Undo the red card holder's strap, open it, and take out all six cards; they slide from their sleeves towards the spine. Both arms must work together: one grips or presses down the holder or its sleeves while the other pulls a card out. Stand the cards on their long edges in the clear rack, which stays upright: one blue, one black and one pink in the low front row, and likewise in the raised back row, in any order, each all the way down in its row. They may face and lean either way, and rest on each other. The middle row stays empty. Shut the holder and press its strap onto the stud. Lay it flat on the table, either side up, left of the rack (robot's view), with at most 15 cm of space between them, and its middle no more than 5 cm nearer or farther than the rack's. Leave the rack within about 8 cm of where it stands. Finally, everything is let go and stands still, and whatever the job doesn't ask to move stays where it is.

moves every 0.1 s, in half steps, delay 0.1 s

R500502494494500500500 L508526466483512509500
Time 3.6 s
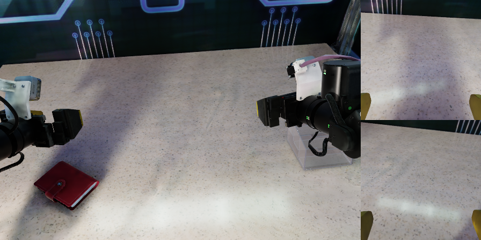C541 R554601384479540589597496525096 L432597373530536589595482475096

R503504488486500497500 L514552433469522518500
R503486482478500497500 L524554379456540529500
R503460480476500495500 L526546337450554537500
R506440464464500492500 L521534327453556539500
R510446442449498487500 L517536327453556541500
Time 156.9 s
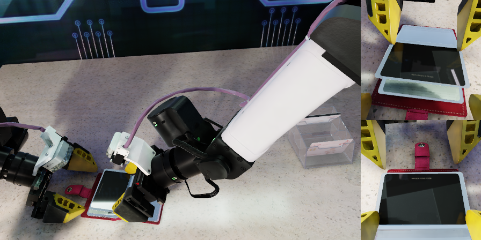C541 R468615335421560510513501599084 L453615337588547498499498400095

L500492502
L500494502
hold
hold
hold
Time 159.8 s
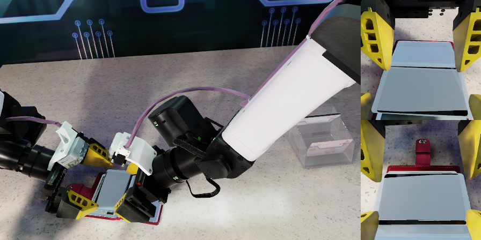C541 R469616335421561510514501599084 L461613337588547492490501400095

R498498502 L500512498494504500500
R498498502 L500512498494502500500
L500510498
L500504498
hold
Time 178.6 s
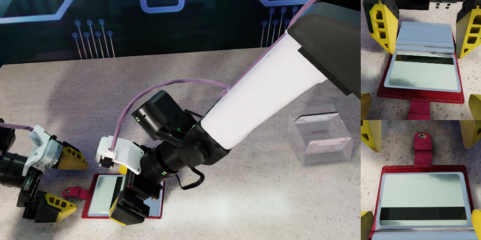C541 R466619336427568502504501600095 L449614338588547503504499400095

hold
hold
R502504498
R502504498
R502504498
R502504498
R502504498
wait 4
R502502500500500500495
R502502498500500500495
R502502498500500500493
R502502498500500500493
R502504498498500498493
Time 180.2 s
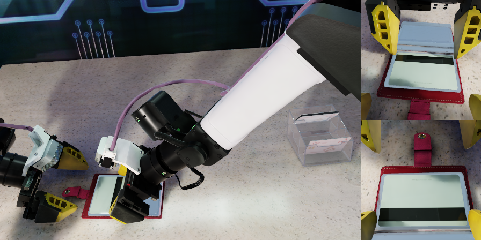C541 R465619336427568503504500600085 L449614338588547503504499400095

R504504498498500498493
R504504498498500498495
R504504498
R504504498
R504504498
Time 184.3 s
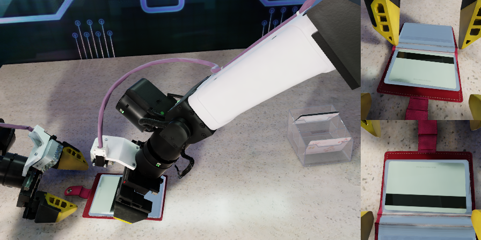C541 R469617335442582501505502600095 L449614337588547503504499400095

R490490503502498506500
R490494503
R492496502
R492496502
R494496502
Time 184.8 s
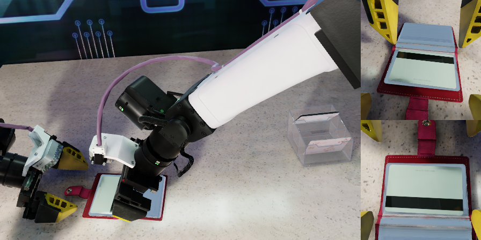C541 R469616336442581501504501600095 L449614337588547503504499400095

R494496500
R496498500
hold
hold
hold
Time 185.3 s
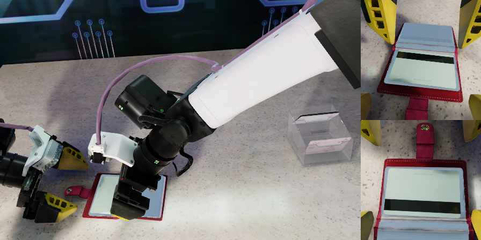C541 R468616336440580502504501600095 L449614337588547503504499400095

hold
R496504502500506500500
R492508505500510502500
R490516503500512500500
R492526502500514498500
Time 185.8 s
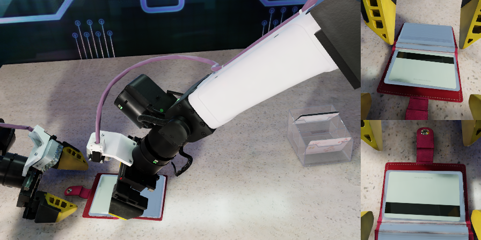C541 R467615336439579502504500600095 L449614337588547503504499400095

R498534500498512496500
R506540500498510492500
R514544503499510490500
R516546501497508488500
R518548501497508486500
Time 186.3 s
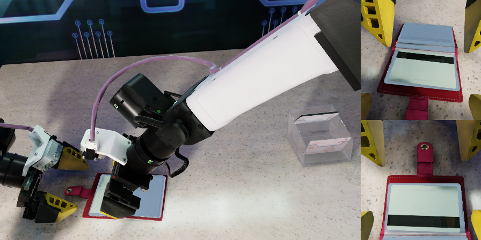C541 R464613336435576504506500600095 L449614337588547503504499400095

R518548499497508486500
R518548499497508486500
R518544499497508488500
R516536497497506490500
R512522497498502494500
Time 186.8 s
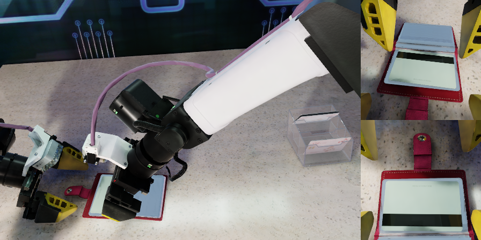C541 R465618336439579505509500600095 L449614337588547503504499400095

R508512497
R504508496
R502504498
hold
hold
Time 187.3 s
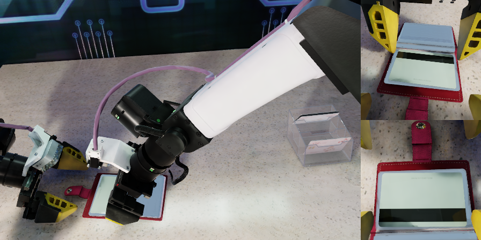C541 R466619336440580505510501600095 L449614337588547503504499400095

hold
R502500498
hold
hold
R502498500
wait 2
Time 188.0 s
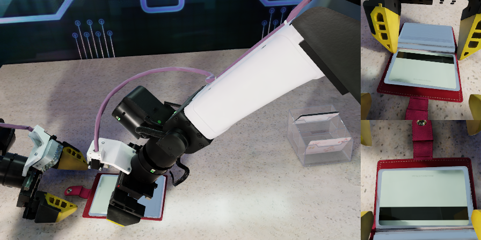C541 R467620336441580505510501600095 L449614337588547503504499400095

R500496500
R500496502
R500496500
R500496500
R500496500
R500496500
R498494500
R498494500
R498494500
R498494500
R498496500
R498496500
R498496498
R500492498
R504490498
R504486498
R506480498
R504480498
R502482498
R500488498
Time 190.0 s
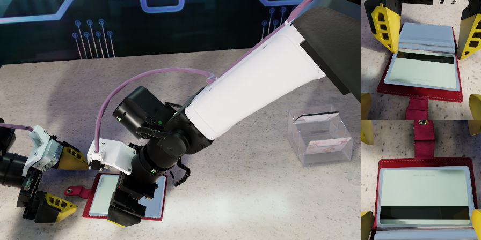C541 R467619335440580505509500600095 L449614337588547503504499400095

R500494500
R500498498
R500500498
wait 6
R500498500
hold
hold
hold
hold
hold
R500498500500502500495
R500498500500502500495
R500498500500502500493
R502498502500502500493
R502498502500502500493
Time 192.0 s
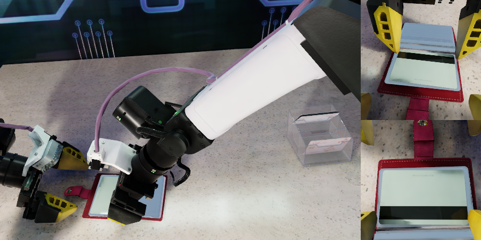C541 R467619335440580505509500600085 L449614337588547503504499400095

R502498502500502500493
R500498500500500500493
R500498500500500500495
R500498500500500500495
R500498500500500500506
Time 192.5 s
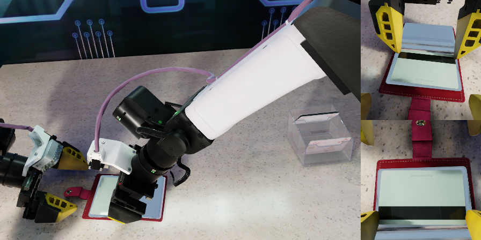C541 R467619335440580505509500600084 L449614337588547503504499400095

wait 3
R498492500500500504500 L500500502
R496488500500500508500
R500482498501498512500 L502500504
R502478496501496514500 L504500504500498500500
R506476498501494514500 L508500504
R506476502501492512500 L512502505500496500500
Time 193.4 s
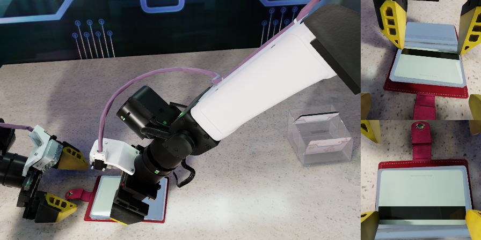C541 R468618334438579504508501600084 L449614338588547503504499400095

R504482504502492508500 L518500501
R502488506502494506500 L520498501
R500492504502494504500 L518496503
R500494502502494504500 L516496503
R500494502504496504500 L512496503
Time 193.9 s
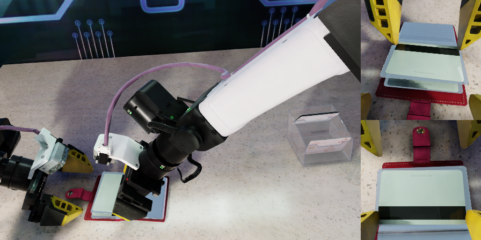C541 R469616335436577503508502600084 L452615336588548503505498400095

R500494502504496504500 L510496503
R498494502504496504500 L508494504
R498496502 L506494506
R496496502 L506492506
R496496502 L506494506
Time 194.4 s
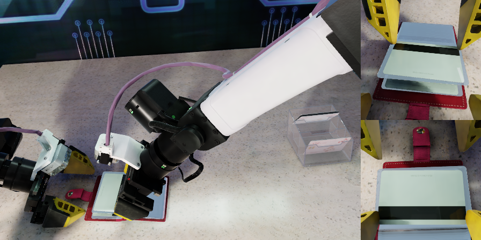C541 R469616335436576503506502600084 L453615336587548504505498400095

R496496502 L506492504
R496496502 L506494504
R496496502 L504494502
R498498502 L502496502
hold
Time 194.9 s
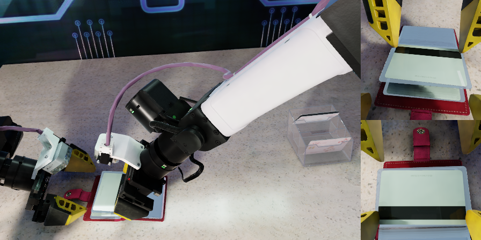C541 R469615335435576503506501600084 L453614337588547505506499400095

hold
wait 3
L500500500500498500500
L498500502500496500500
L500500498500492500500
L500500498500490500500
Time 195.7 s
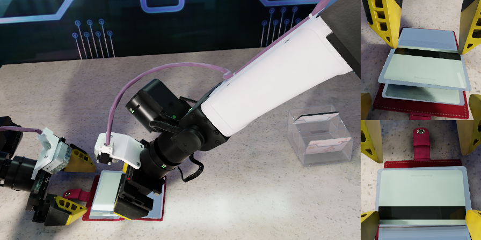C541 R469615335434575503506501600084 L454614336588547506507499400095

L506500498500490500500
L510500505502492500500
L518500505
L522500505
L518500507
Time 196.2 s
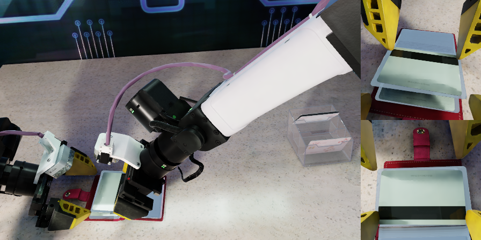C541 R469615335434575503506501600084 L456614334588547509511498401095

L511500511502500500500
L505500516
L503500518
L505500516
L509500517
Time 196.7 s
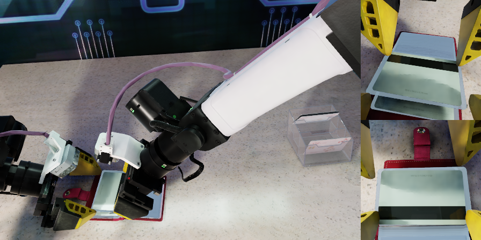C541 R469615335434575503506501600084 L457614335588547509511498401095

L513500511502504500500
L516502505502510500500
L516502501502516500500
R496498498 L516502497502522500500
R496496500 L514504497498522500500
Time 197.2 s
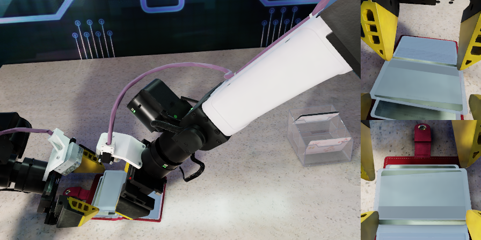C541 R470616336435576503507501600084 L459613336588547506507500400095

R494496500 L512506495498520500500
R494496498 L512506495498516500500
R494496498 L506508496496508500500
R496498498 L502508496494504500500
L502508498494504500500
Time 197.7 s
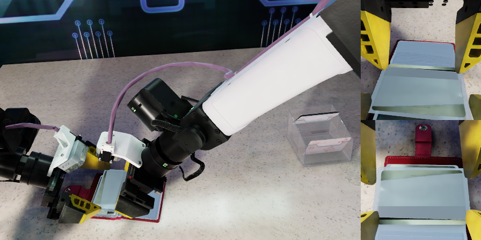C541 R469615336434575504507501600084 L461613336588547501500502400095

L502508498494504500500
L502508498494504500500
L502508498494504500500
L500506498
L500504498
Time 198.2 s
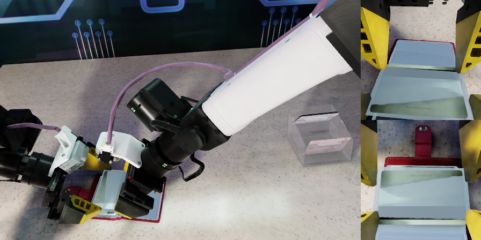C541 R469615336434575504506501600084 L461614336588547499499499400095

hold
hold
L500500500500500500495
L500500500500500500495
L500500500500498500494
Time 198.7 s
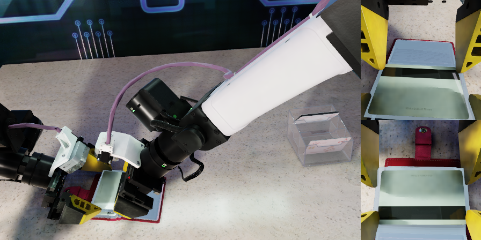C541 R469615335434575503506501600084 L461614336588547498498499400093

L500500500500498500494
L500500500500500500495
L500500500500500500495
L500500500500500500507
hold
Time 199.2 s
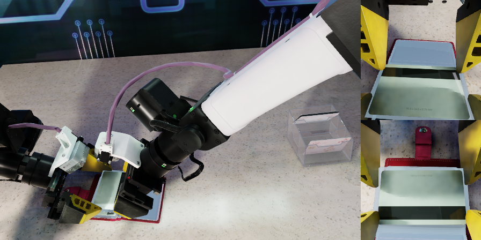C541 R469615335434575503506501600084 L461614336588547498498499400092

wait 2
R506502500
R510500501
R516500499
R522500497
R524500495
R524502495
R522504495
R520504497 L496504502
